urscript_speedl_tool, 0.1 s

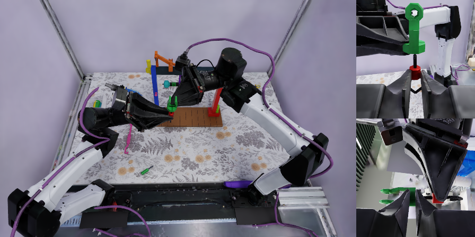R -4 432 360, -94 -3 -34, -8 99 12, 10. L -19 469 341, 94 -35 -4, 0 11 -99, 14. Camera 899, 2 82 57, 100 -2 0

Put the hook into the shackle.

speedl(in_tool([0.000, 0.000, 0.000, 0.01, -0.04, 0.00]), a=5) # right
rq_move(255) # right
speedl(in_tool([0.009, -0.004, 0.005, 0.00, 0.00, 0.00]), a=5) # left
rq_move(255) # left
